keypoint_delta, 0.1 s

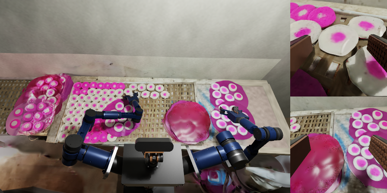R 540 998 503, -2 65 76, 100 7 -3, 75. L -151 1310 820, -32 50 80, 94 4 35, 73. Camera 1352, 0 86 51, 100 0 0

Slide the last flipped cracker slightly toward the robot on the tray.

R500500500500500500500500500 L494511517494499504490504491
